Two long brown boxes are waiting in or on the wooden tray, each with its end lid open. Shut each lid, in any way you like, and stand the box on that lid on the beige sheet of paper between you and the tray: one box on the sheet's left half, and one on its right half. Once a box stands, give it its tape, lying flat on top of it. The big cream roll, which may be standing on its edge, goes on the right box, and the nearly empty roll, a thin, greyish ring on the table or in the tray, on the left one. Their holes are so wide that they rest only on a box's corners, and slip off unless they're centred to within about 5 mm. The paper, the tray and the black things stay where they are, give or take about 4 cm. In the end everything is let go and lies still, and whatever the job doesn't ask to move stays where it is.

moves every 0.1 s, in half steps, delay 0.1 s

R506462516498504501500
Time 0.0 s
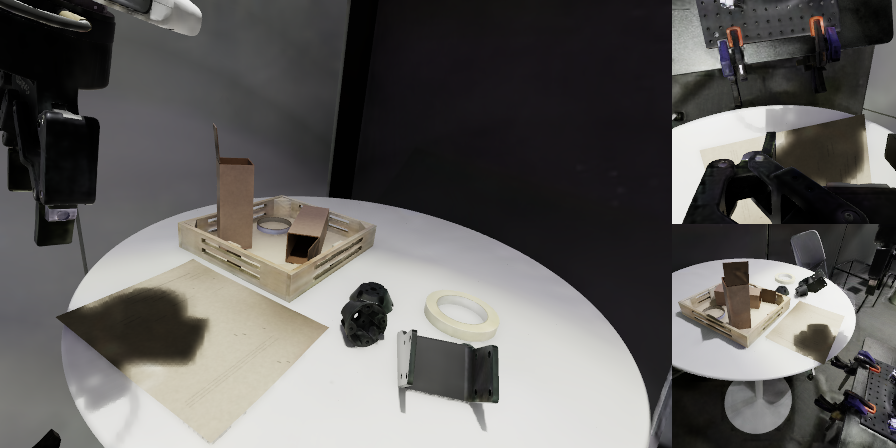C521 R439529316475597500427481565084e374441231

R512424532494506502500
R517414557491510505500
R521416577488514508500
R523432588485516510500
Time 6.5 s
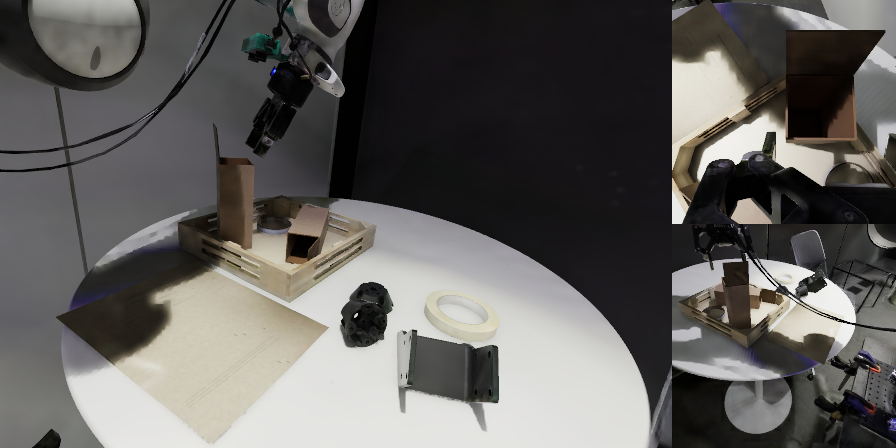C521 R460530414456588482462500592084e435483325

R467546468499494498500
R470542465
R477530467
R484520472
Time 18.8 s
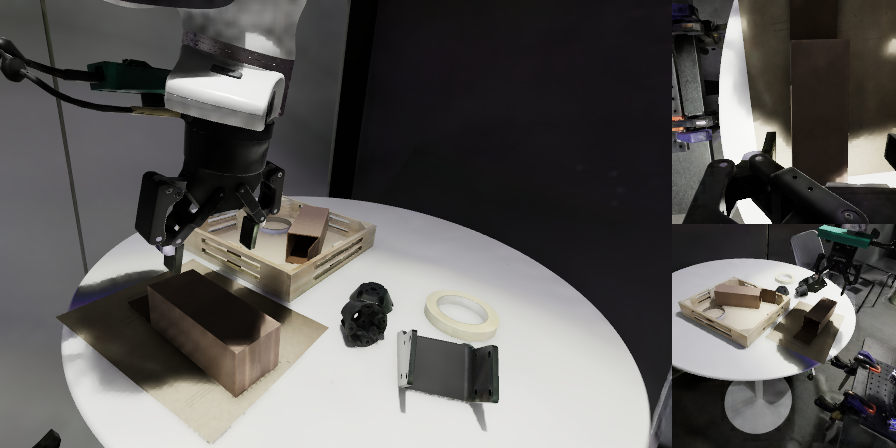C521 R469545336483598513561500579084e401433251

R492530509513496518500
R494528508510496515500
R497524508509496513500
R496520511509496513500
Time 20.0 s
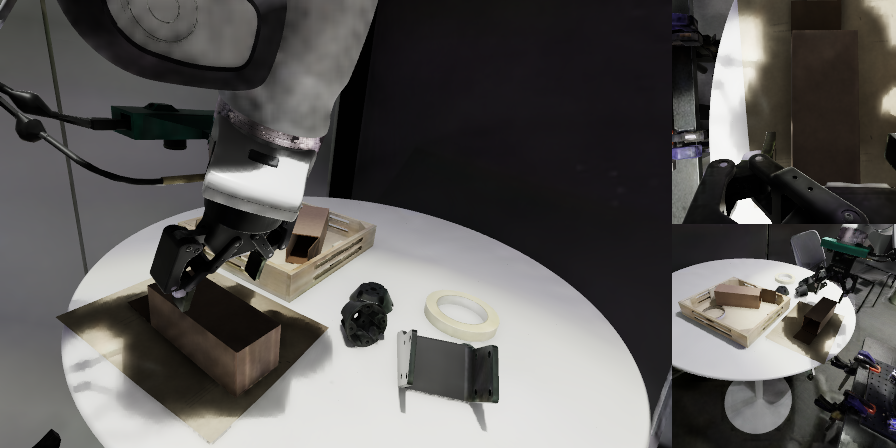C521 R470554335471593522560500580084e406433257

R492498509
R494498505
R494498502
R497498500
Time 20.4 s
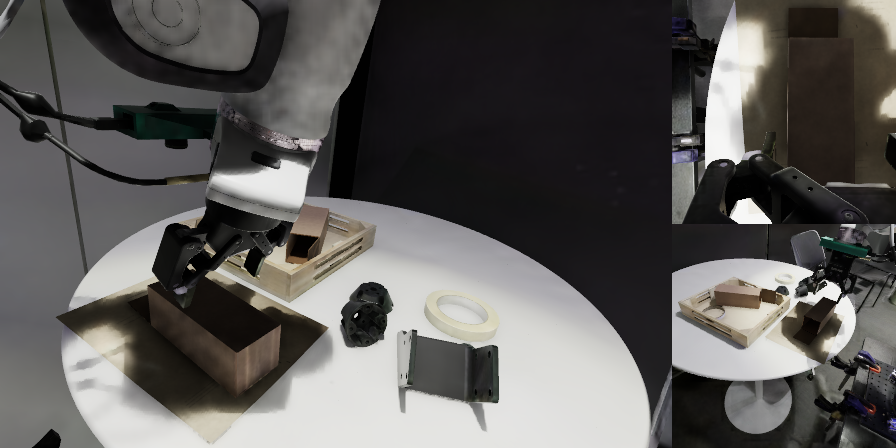C521 R469554336470593523559499581084e406433258

hold
hold
hold
hold
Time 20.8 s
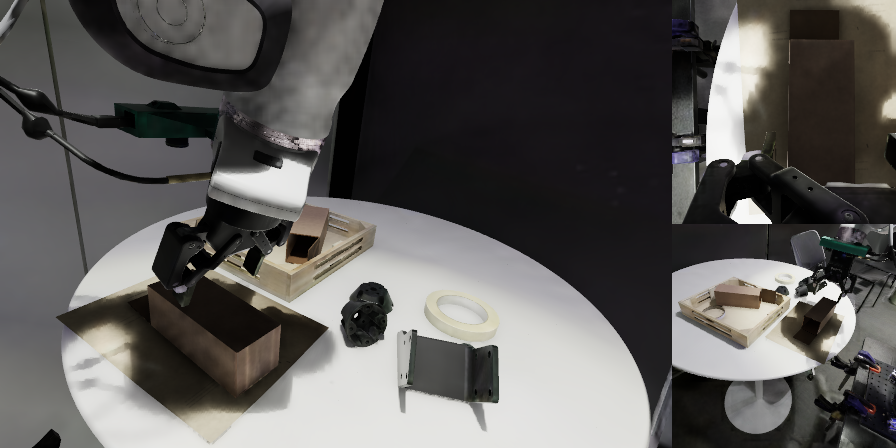C521 R469553336469592523559500581084e407433259

hold
R491526505
R482552510500498500500
R478570514
R478580514
R487568509
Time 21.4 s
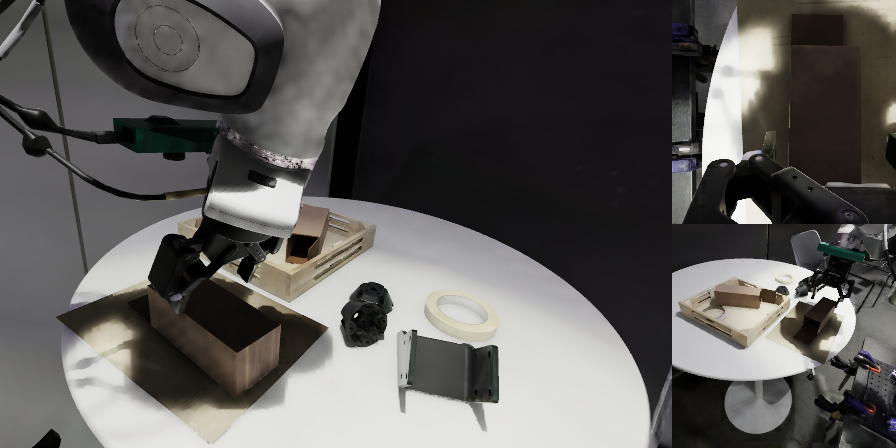C521 R467558338467592523558500581084e408433262

R491552505
R498532501499500496460
R502518499500502494460
R503510500500502494460
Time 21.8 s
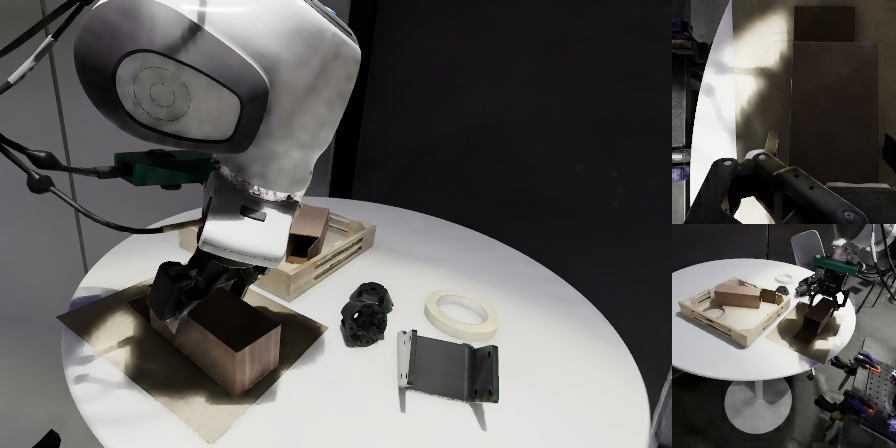C521 R465565339467592521557502582075e409434268

R503506500502502496460
R503506500502502496460
R503506500502502496460
R502506499502502496460
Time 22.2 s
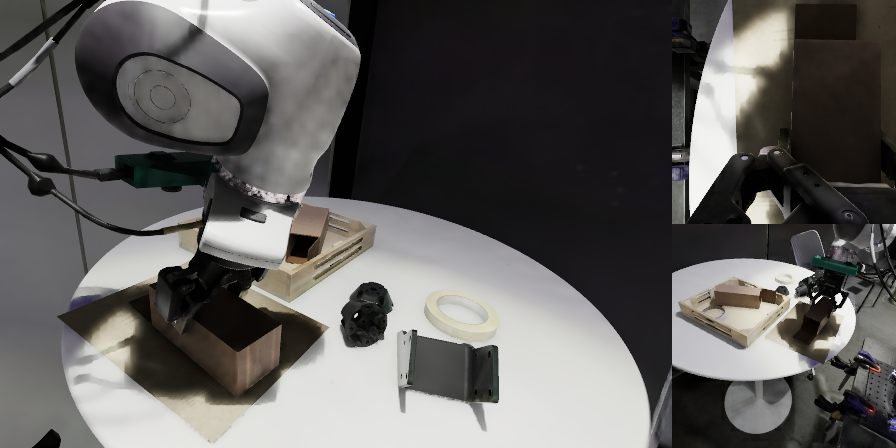C521 R465565339467592521558502582064e409434269

R499506498
R497506497
R497506497
R497506497
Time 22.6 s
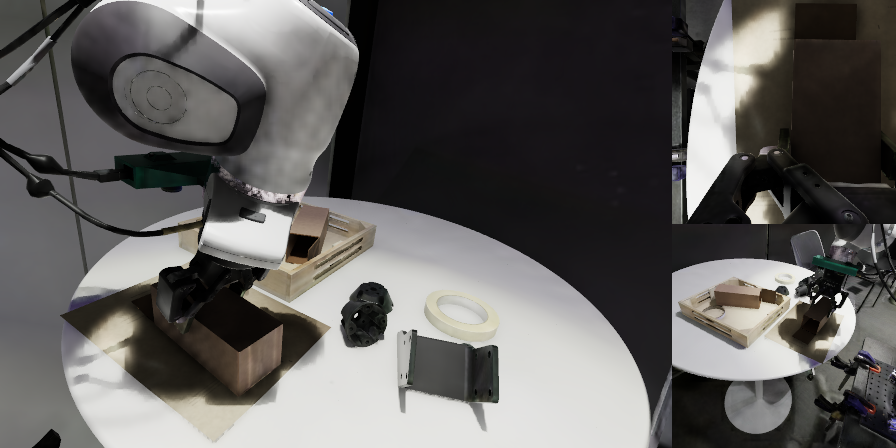C521 R465565339468592522558501581064e409434268

R497490497
R497474497
R524450485490500485490
R550428473481500472490
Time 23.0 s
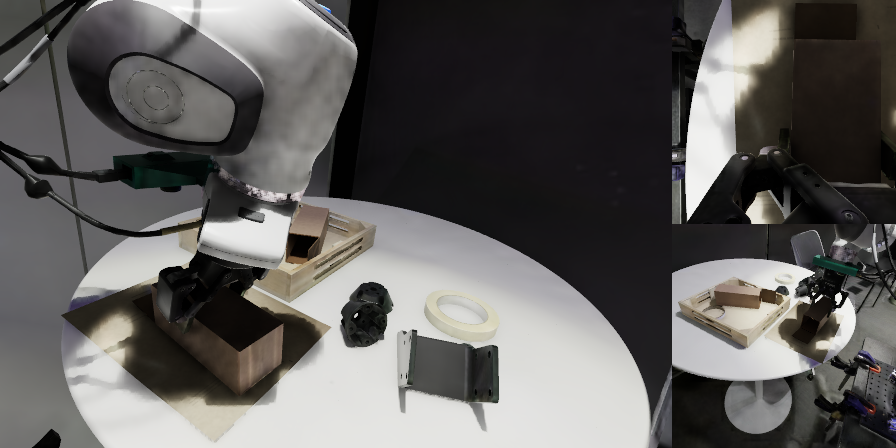C521 R466565339469593522558500582064e409434267

R569418467477502464490
R579414466476504463490
R568430468481504469490
R565428468476506466490
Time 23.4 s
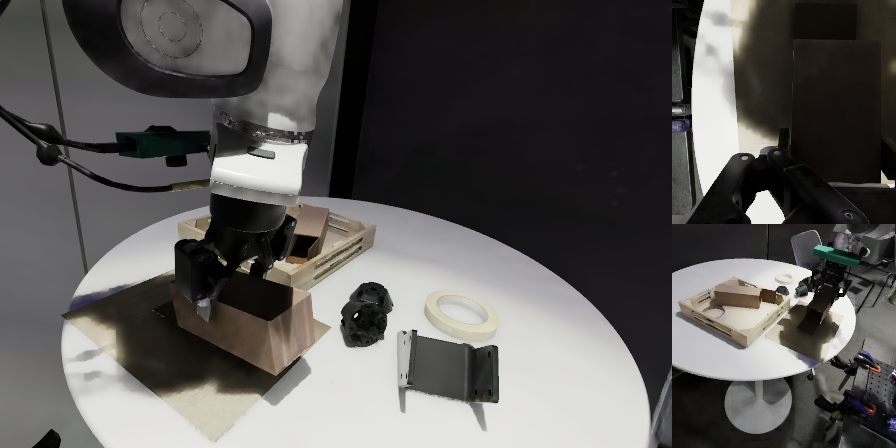C521 R475557336486598512556498583064e406433261

R562424465470508462490
R562420465466510461490
R559418465465510462490
R545442467471510469490
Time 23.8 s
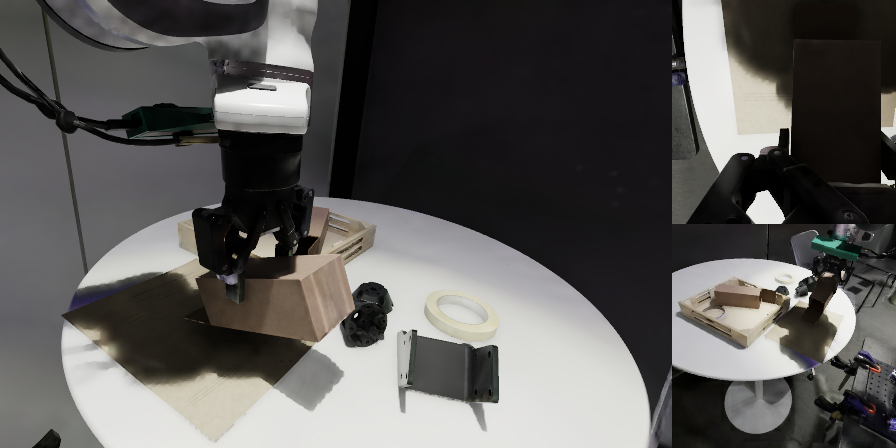C521 R483550333502600502556497583064e404433257

R534466468477508480490
R524486469483508486490
R519496470484508487490
R516498473485508492490
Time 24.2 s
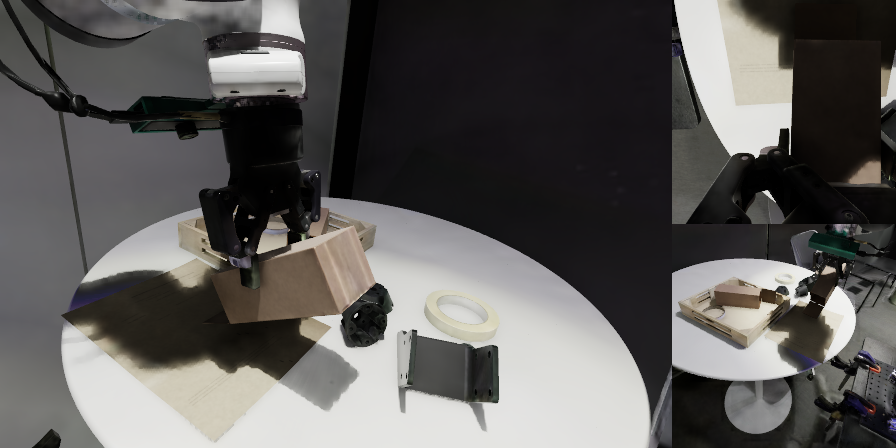C521 R488545332515599493557497582064e402433257

R512498477488508495490
R511494480490506495490
R513492481490506495490
R513490481492506497490
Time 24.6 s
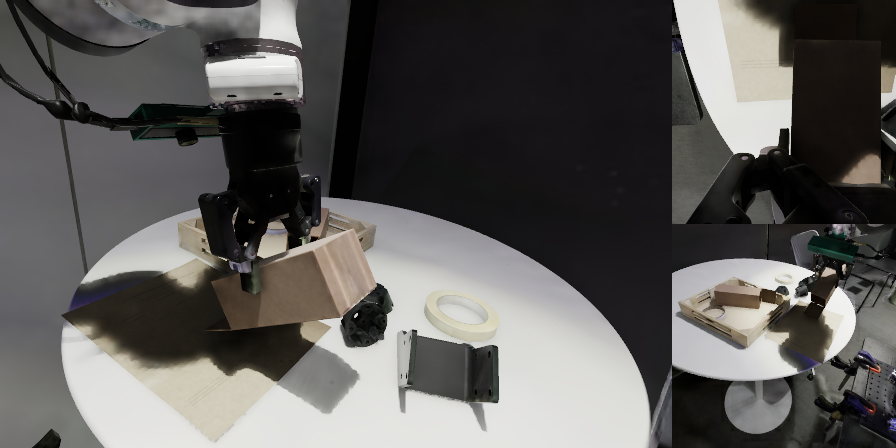C521 R488546331517598490558498582064e402433258

R513490481492506497490
R511490482493506498490
R508490488495504497490
R506492495
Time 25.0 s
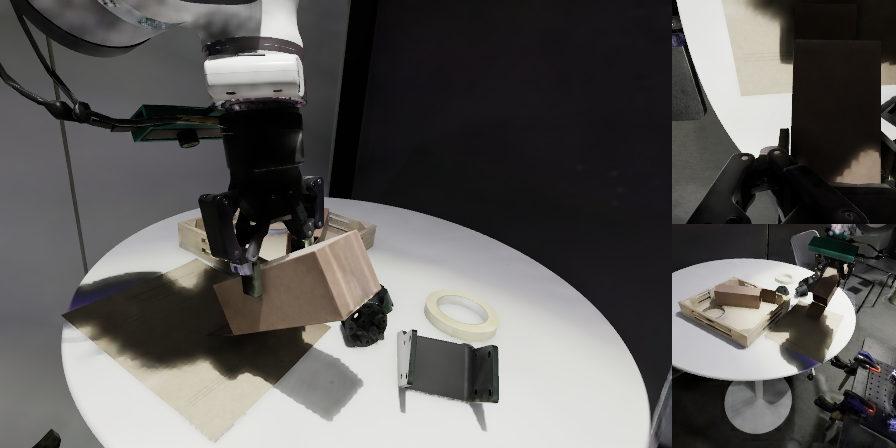C521 R489545329518598488559499581064e402433258

R503494500
hold
hold
hold
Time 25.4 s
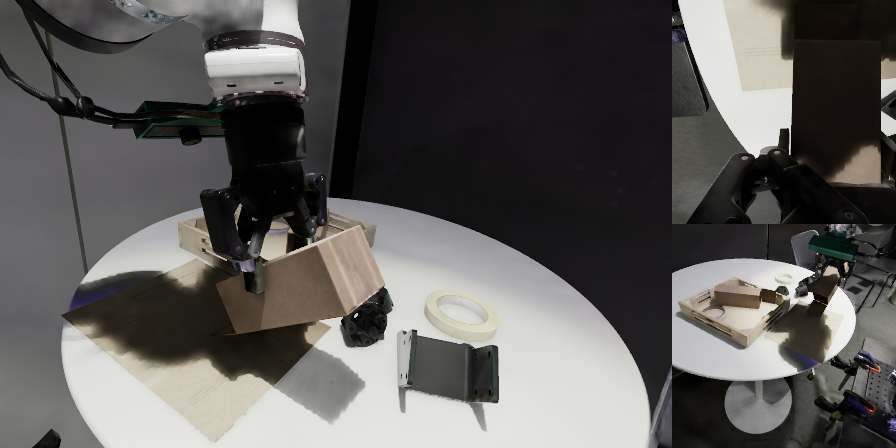C521 R489544328519597486560500580064e402433258

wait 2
R497516503
R497530505497498500490
R489528512488498486490
R483520520481498474490
R472510526476498466490
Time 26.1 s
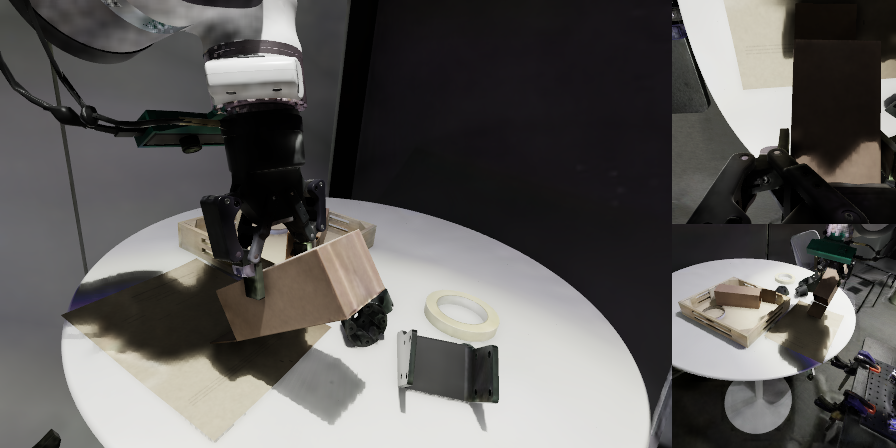C521 R490546328522596482560501580064e402433260

R465504527473500463490
R463500524472500461490
R463500521472500458490
R463504521471500457490
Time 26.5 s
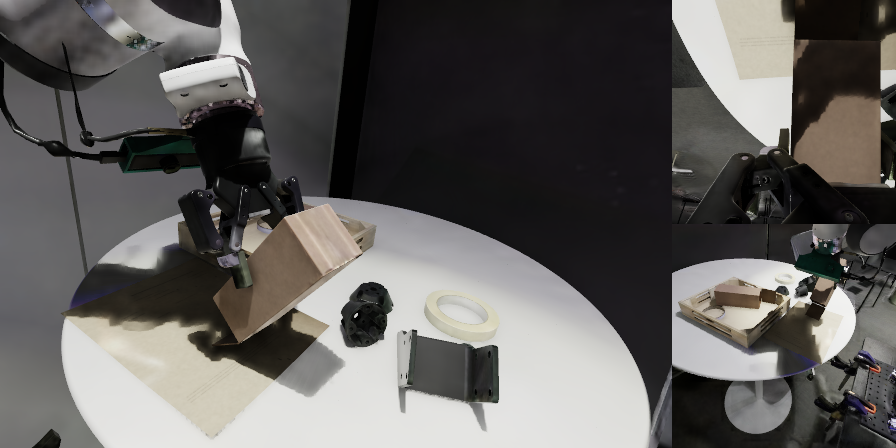C521 R486546332538588470560501580064e401432265

R464506523469500458490
R466510524469498458490
R468512527468498459490
R472516529468498459490
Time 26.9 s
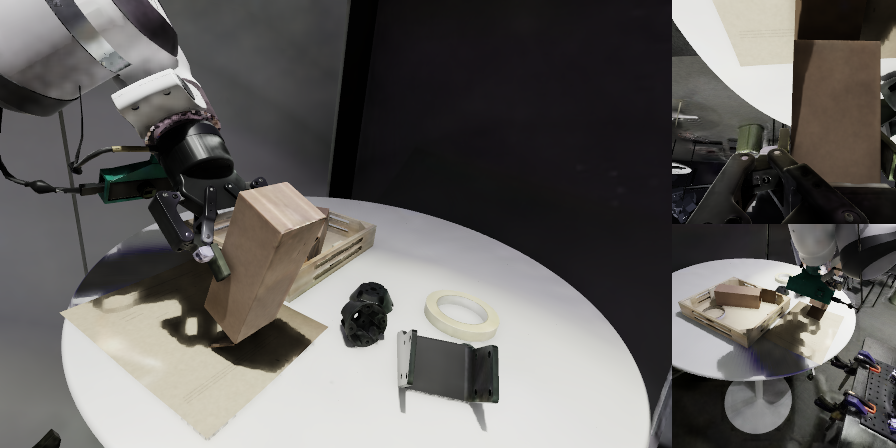C521 R480545335559568456560500580064e401433274

R474518531468500459490
R479526528472500464490
R484530524474500470490
R496538514483500480490
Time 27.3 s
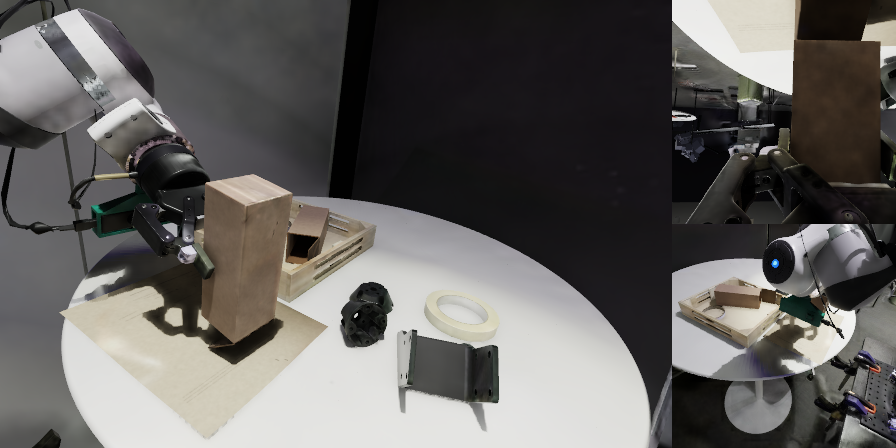C521 R476546337570549448560500580064e401436285

R505540506489500491490
R508534501495500497490
R509528498
R509524495
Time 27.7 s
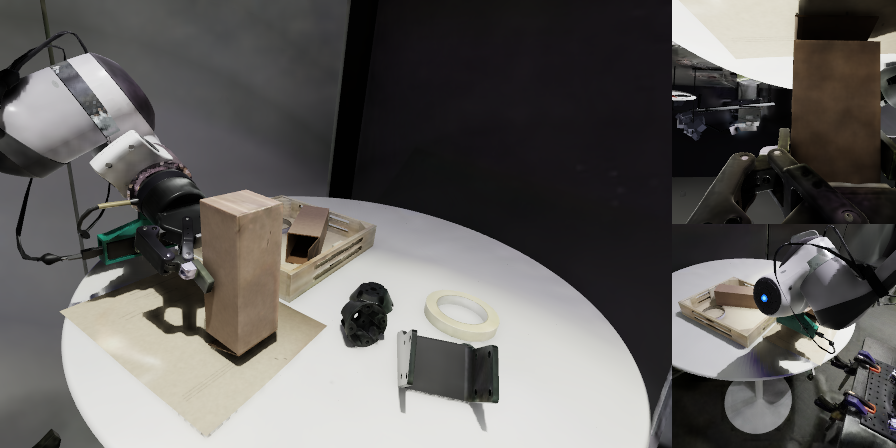C521 R476551339574538445560499580064e403440296

R509524495
R509526495
R507524496
R506524498
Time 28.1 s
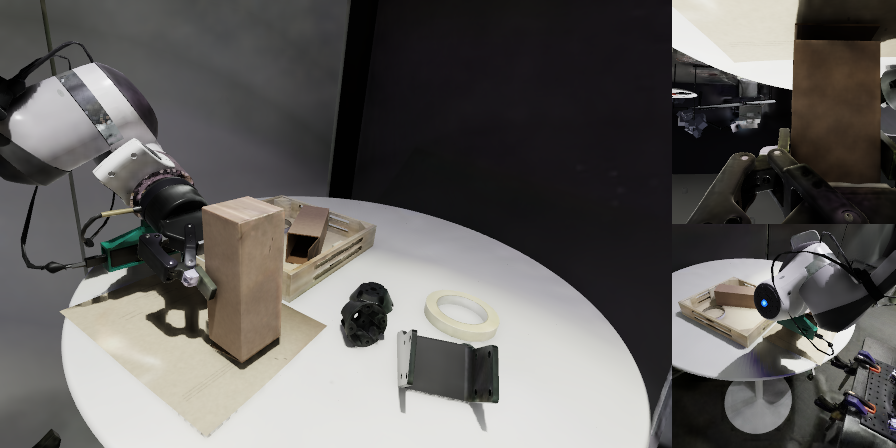C521 R477553338574537444560499580064e404441297

R504526499
R503524500500498506490
R503522500501498507490
R503520500501498507490
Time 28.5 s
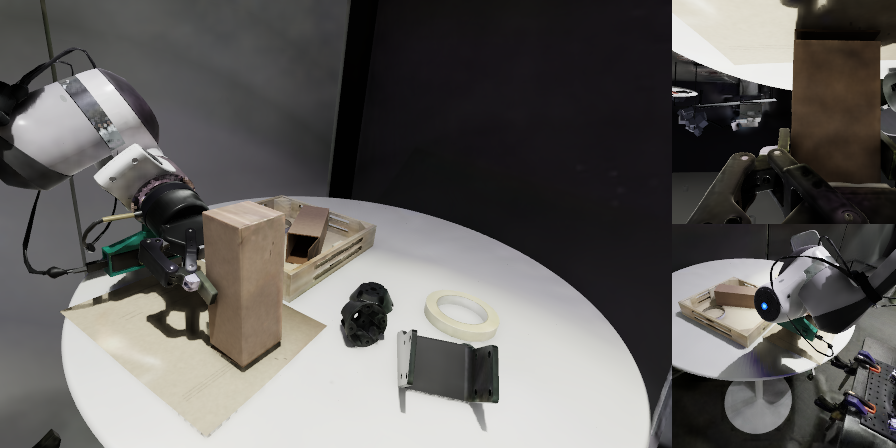C521 R477554338574536444560500580064e404441298

R503518500502498506490
R503518500502498506490
R503518500502498506490
R503514500
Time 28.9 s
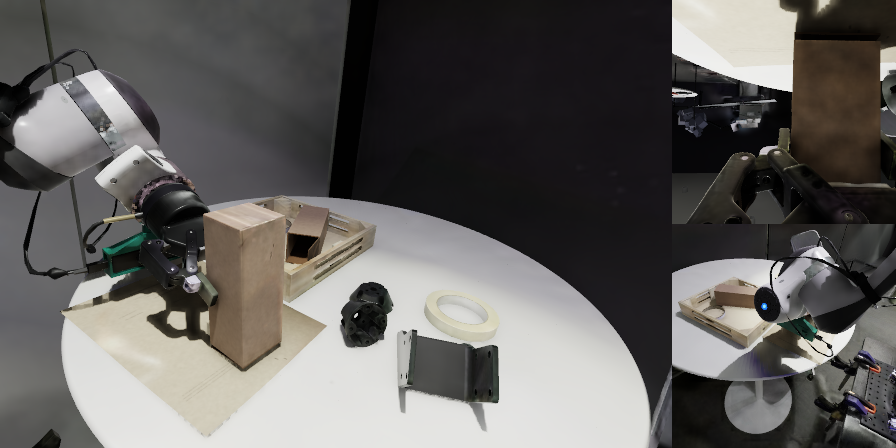C521 R477555338574537444560500580064e404442299

R502510499
R499506498
R499506498
R499506498
R499506498
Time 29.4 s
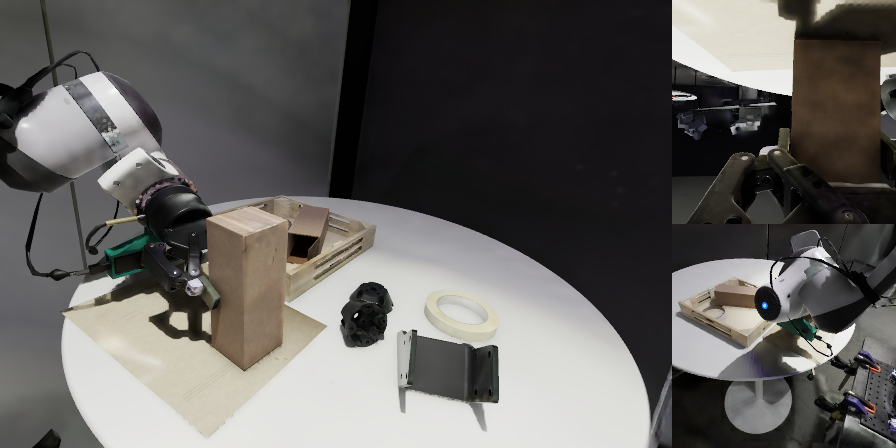C521 R478556338574538444560500580064e404442299

R497504497
R497504497
R497504497
R497504497
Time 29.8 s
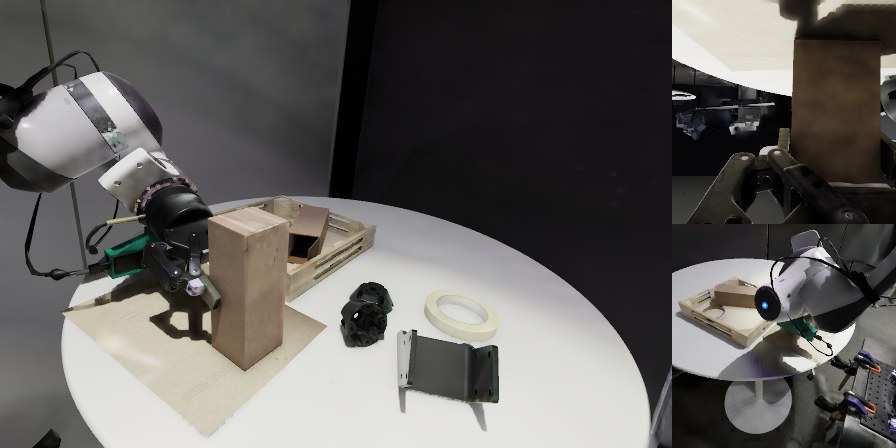C521 R478556338574538445560500580064e404442299

R497504497
R497504497
R497504497
R497504497
R497504497501500502520
R497504497501500502520
R497504497501500502520
R498496494499502498513
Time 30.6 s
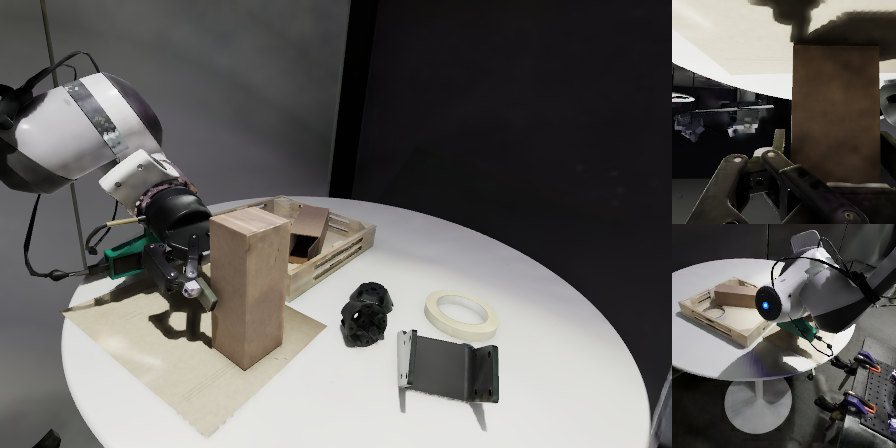C521 R478557338574539445559501581075e404442299

R499490498
R498488501
R498488501
R500488500
R498490501
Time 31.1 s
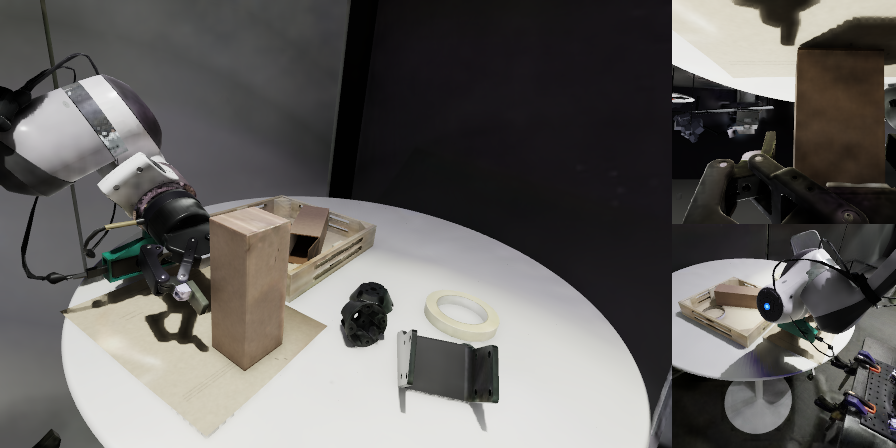C521 R477558338574539445559501581084e404442299

R498492501
R497494503
R497498503
R488488508
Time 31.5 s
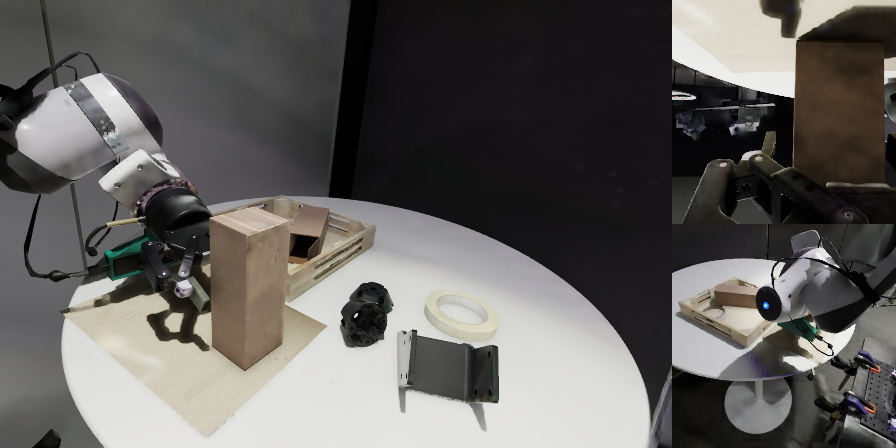C521 R478556338574538445560501580084e404442299

R479480513
R464462523
R452448530
R456442541505504506500
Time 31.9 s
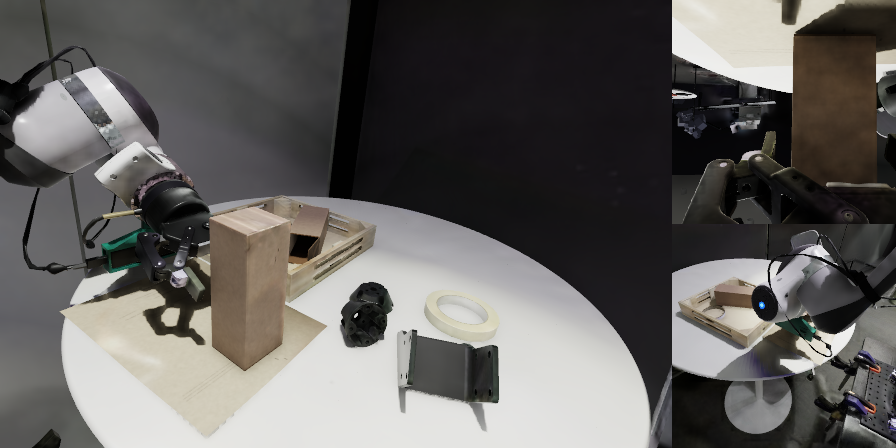C521 R476554339574538444560500580084e404442299

R463444545509510511500
R485458550517518517500
R503470553524526522500
R516480555529532525500
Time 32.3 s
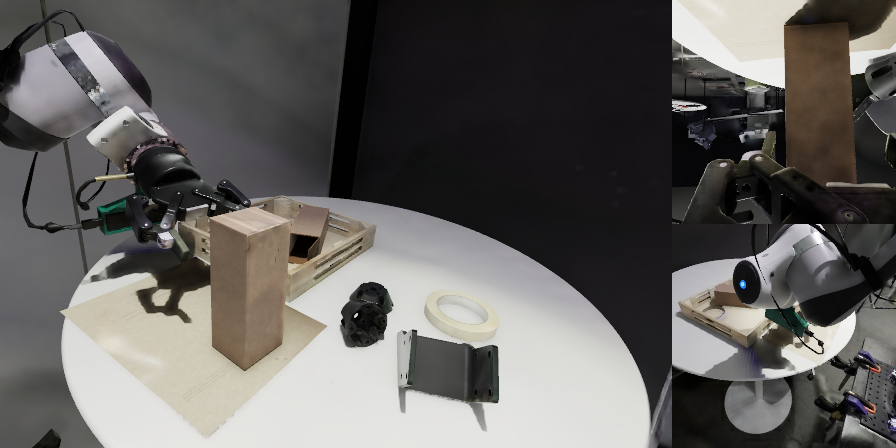C521 R469546347570544443565495576084e402440296

R525486557531534526500
R529492562532534525500
R529498567532534525500
R529504573532534525500
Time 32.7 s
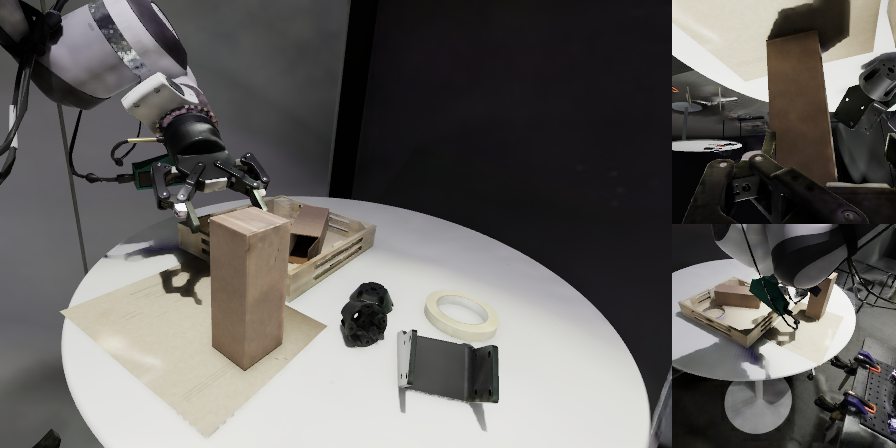C521 R471541354554560441578491562084e404440296

R528506576534534524500
R532510580534532524500
R535510583535532522500
R539514588534530521500
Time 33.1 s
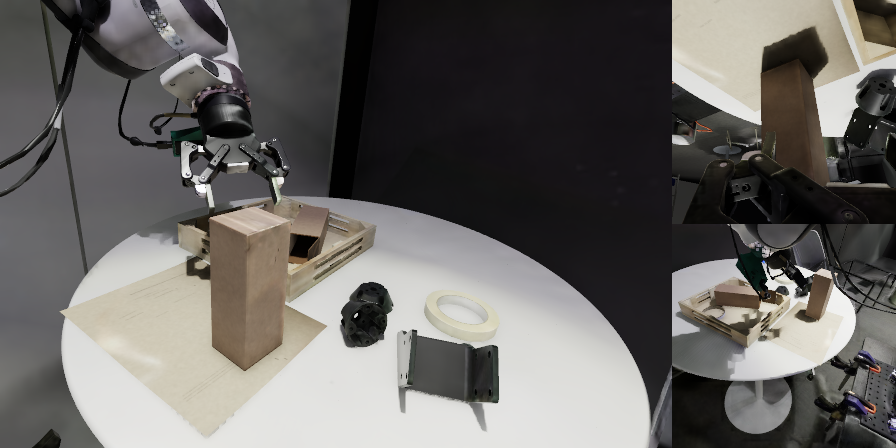C521 R472539362538573443588491547084e407442298

R540516592534530521500
R544522600534530518500
R547528604533530517500
R550532607532528512500
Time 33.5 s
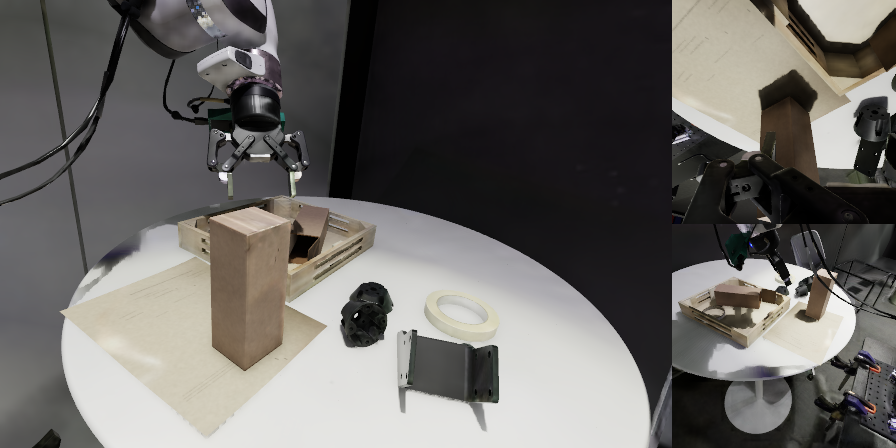C521 R476539374519587454596494528084e412446303

R553536610530528511500
R543534590524524506500
R543536590521522506500
R546538593521522503500
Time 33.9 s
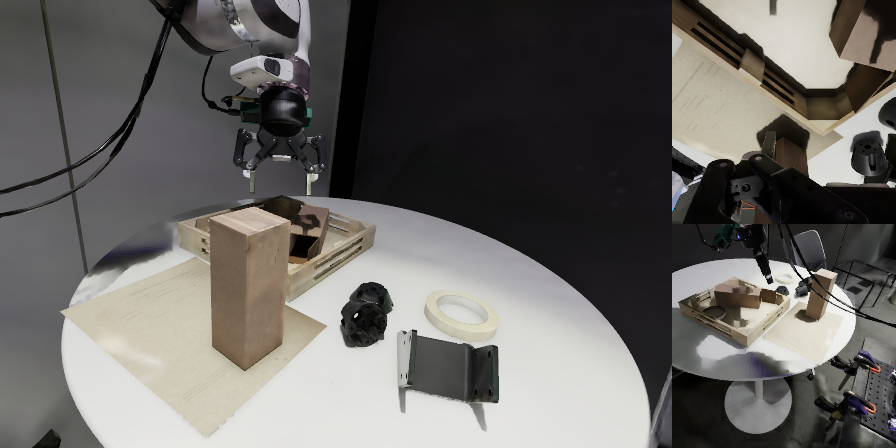C521 R480541386509593463599497517084e417451309

R543536587521520503500
R547538591520522501500
R548542593520522501500e534578558
R550542594520522501500
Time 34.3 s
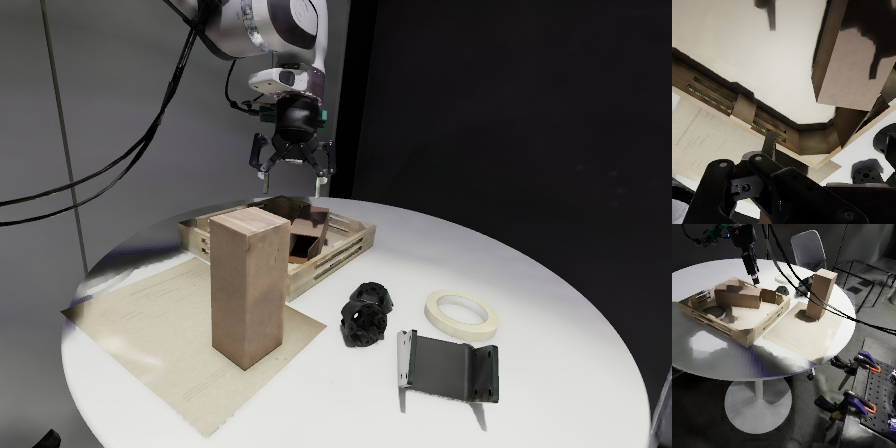C521 R484545398503596473600499506084e422459315

R544536573516516500500
R540534565511512498500
R535532559511512498500
R533528556511512498500
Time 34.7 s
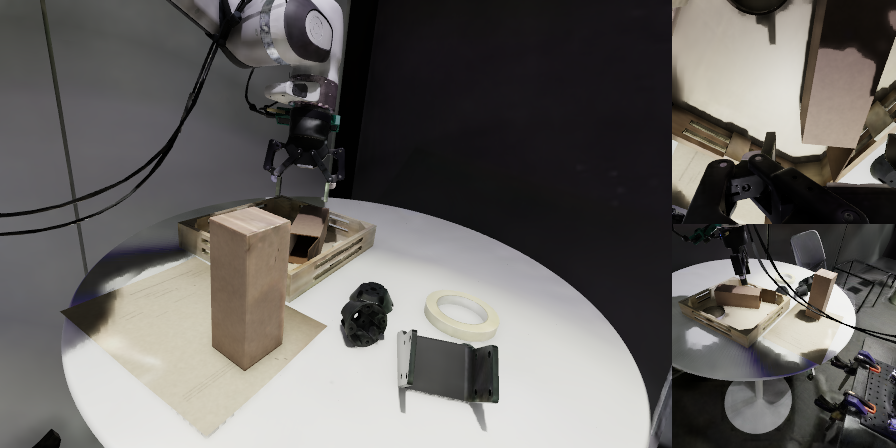C521 R487548407499598479600500499084e426467320

R533528551509512498500
R534526542509510498500e513556531
R530524535507508499500e511552528
R528522529506508498500
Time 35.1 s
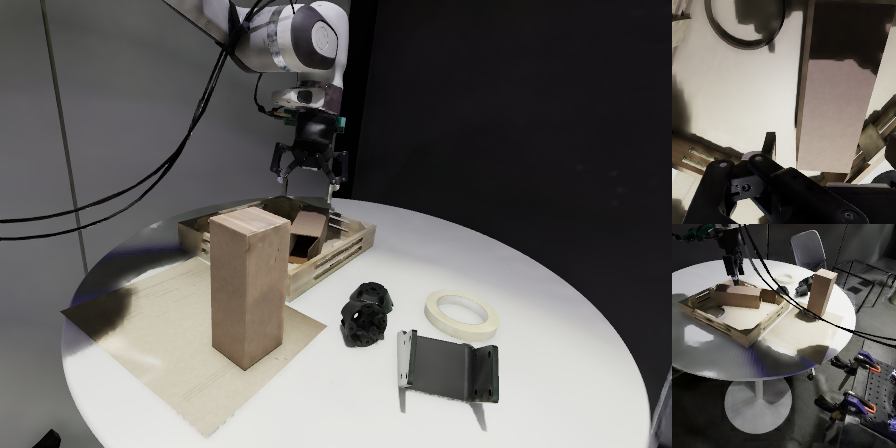C521 R489550413498599484600501495084e427472323

R523520527503504497500
R519518526503504497500
R518518524
R517518517
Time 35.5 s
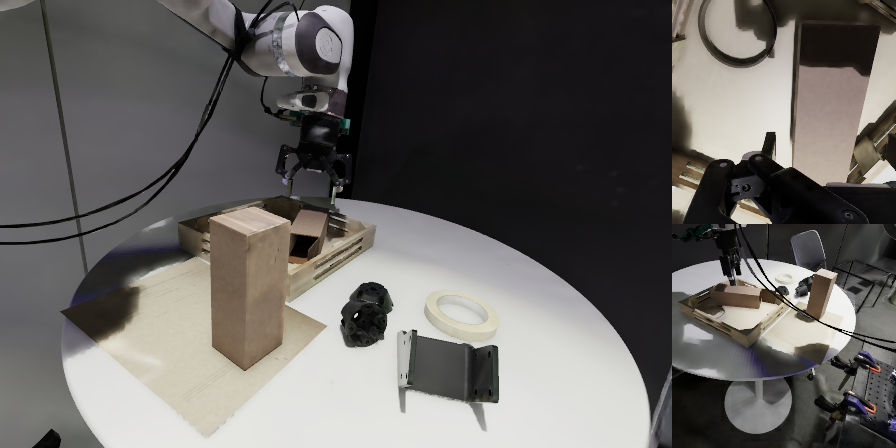C521 R491552417498599486600501493084e428476325

R516516510
R515514505
R513512502
R513512502
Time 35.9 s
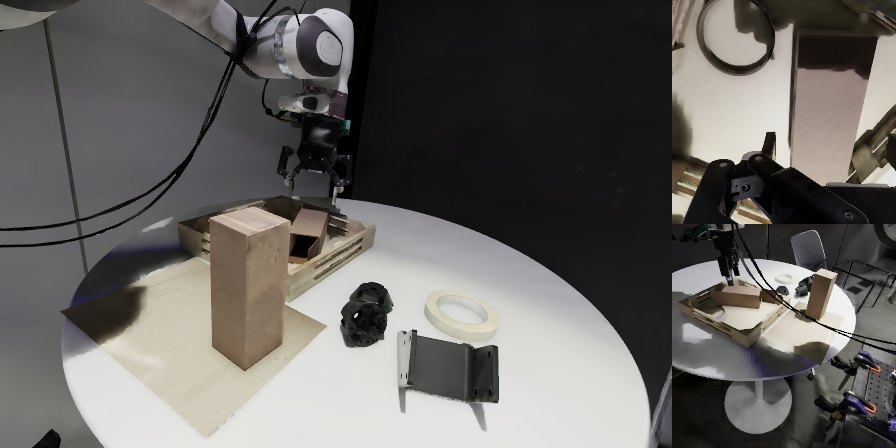C521 R492552418499599487600501494084e429479327

R511512501
R511510501
R508508501
R503504500
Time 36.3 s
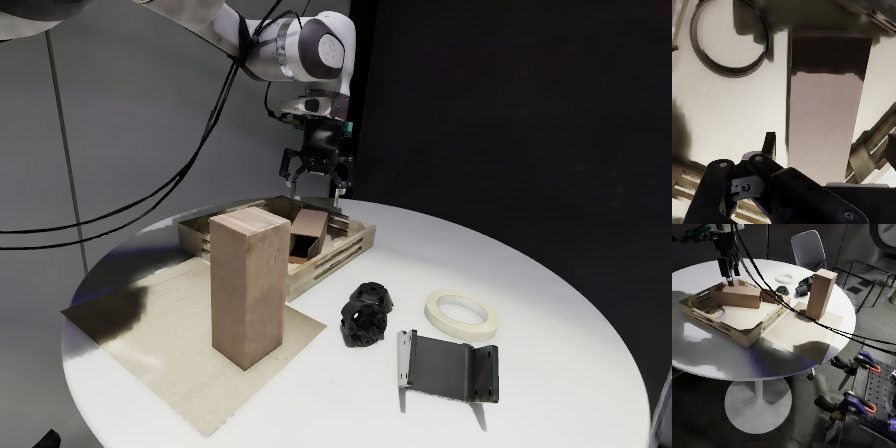C521 R493553418499599487600500492084e429480327

hold
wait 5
R496524493
R492552488
R493568485
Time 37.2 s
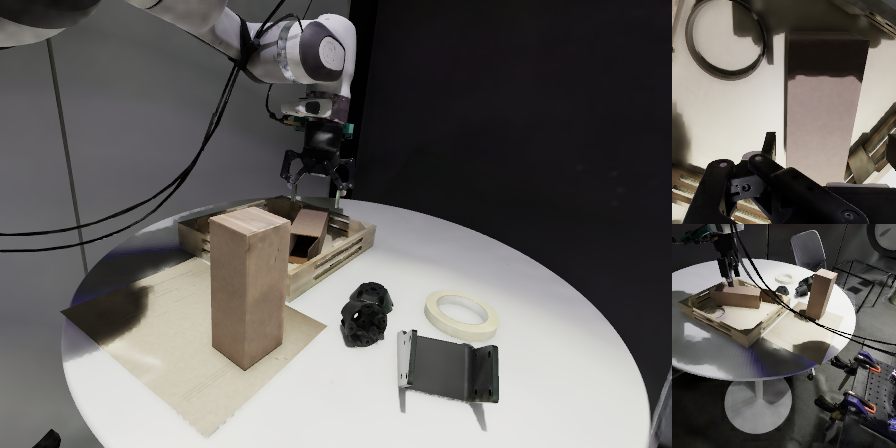C521 R493554419499599486600500492084e430481327

R493574485
R492558488
R494538490
R495518494504498499460e480476499
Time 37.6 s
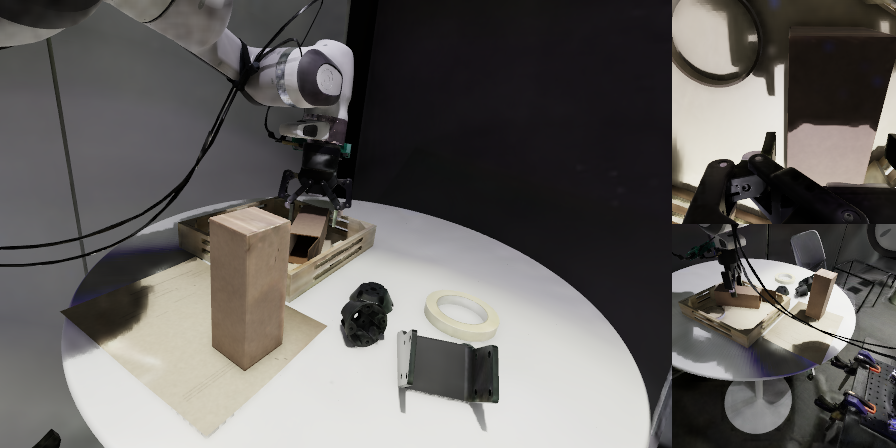C521 R493565417498599485600501491084e429481328

R495506497504498499460e480476499
R495500497503496497460
R496498495503494497460
R497498497504494499460
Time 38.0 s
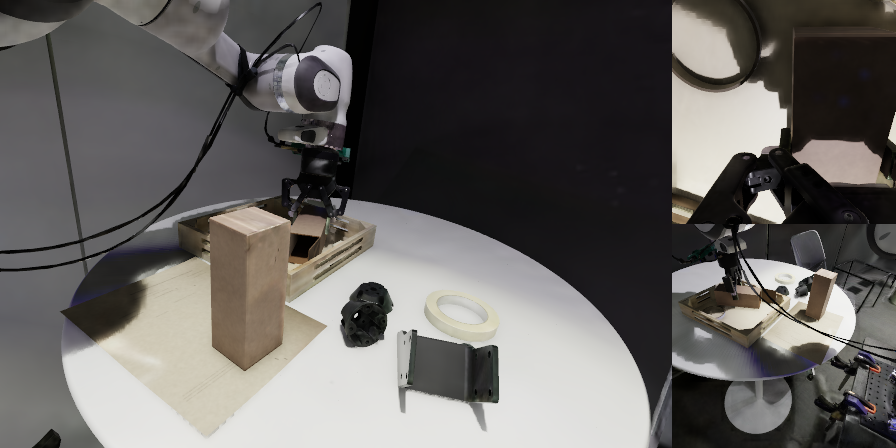C521 R493567417498599486599500490062e428481328

R498500494503494500460
R498500491501496502460
R497502490
R496504493
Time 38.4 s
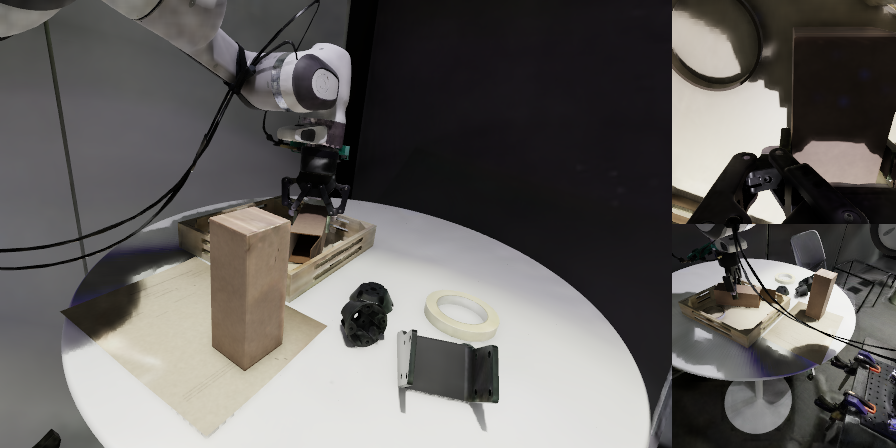C521 R493566417499599487600500492062e427479328

R497504497
R497504500
R498484501
R501464502
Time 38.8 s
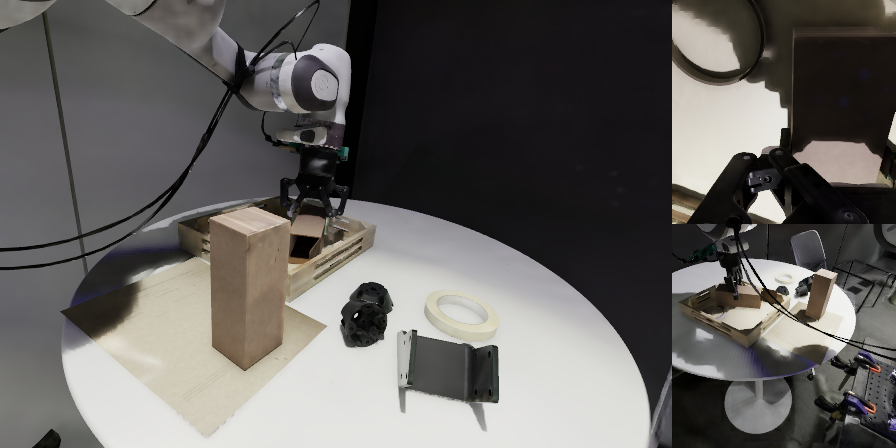C521 R492566416499599487600500492062e427478327

R501422502
R502386499
R492364488494496502490
R486356481490490503490
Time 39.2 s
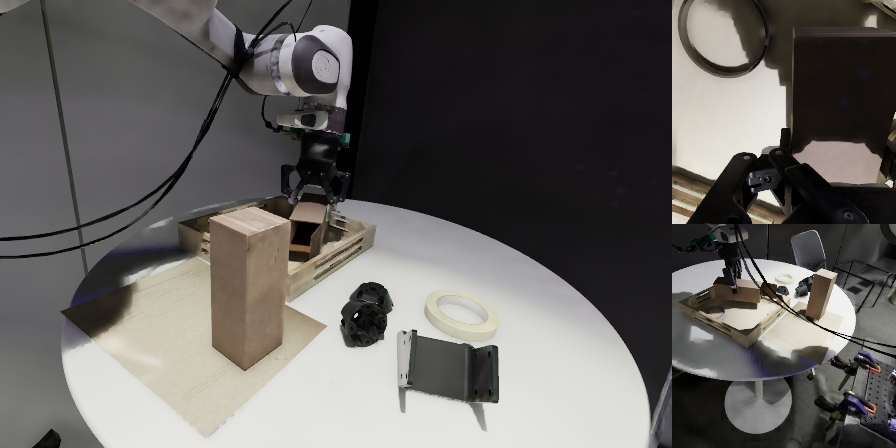C521 R492556416499599488600500492062e426475326

R470370459484478506490
R462388443478470508490
R456402427471462509490
R451408421468458512490
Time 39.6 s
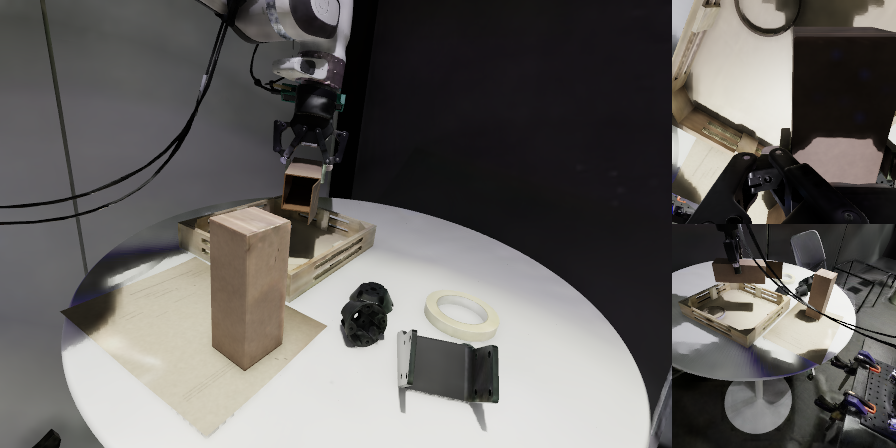C521 R486537411495598482600505503062e425470323

R448410418468458512490
R446408419468456512490
R448410418468456512490
R449410420468456512490
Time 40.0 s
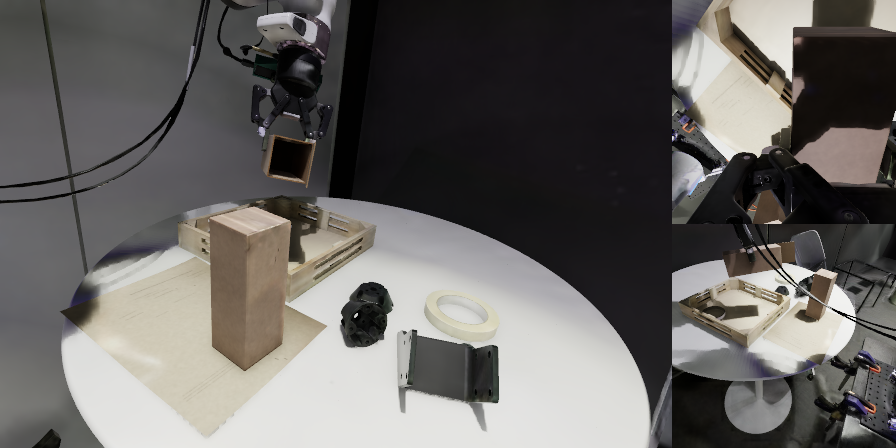C521 R477524399493594467596515524062e421465321

R452418423468458512490
R455424426466458513490
R457436429466460513490
R461444433466460513490
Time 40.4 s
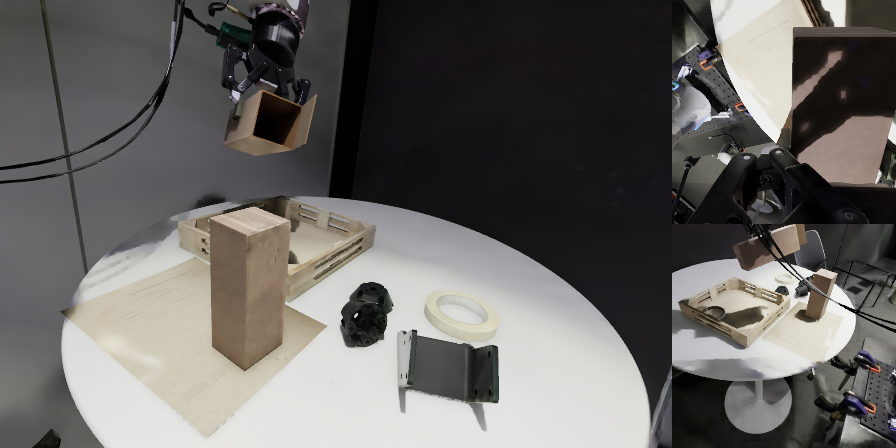C521 R468512388495588452586528543062e417461320

R465454438466460516490
R466460439466460516490
R469470442465462517490
R473476444465462517490
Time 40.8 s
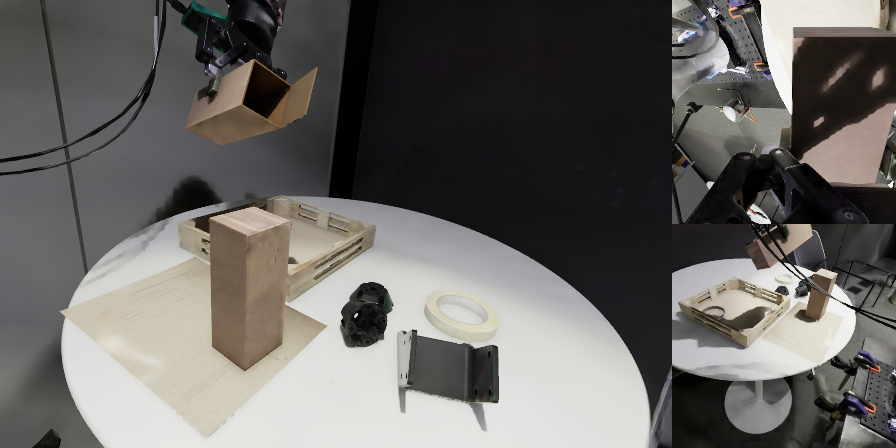C521 R461506380499579439572544555062e413460320

R475486450465462517490
R478492453465464517490
R481500456463464519490
R483506459463464519490
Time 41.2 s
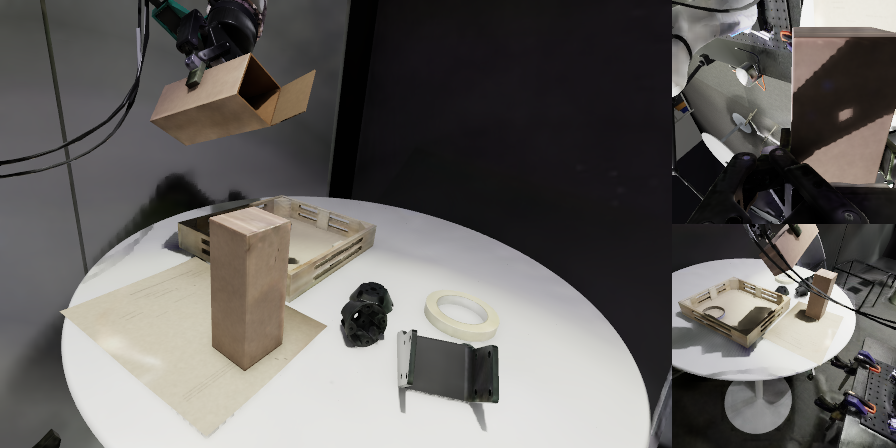C521 R456506373504568427554560559062e410459320

R486510462463464519490
R487510464463464519490
R487508464463464519490
R488506465463464519490
